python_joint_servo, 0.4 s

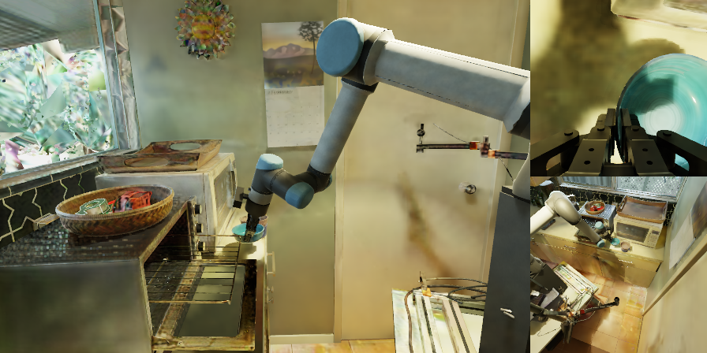R joints -213 -22 86 -177 -89 -42, 703 -298 81, 33 -20 -92, 10 -96 24, 5. Camera 512 642 496, 13 -97 -21, -99 -12 -4
arm.servo_j([-3.724, -0.377, 1.502, -3.089, -1.556, -0.726])
arm.gripper.move(0.005)

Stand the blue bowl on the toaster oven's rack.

arm.servo_j([-3.716, -0.407, 1.523, -3.082, -1.557, -0.723])
arm.gripper.move(0.000)
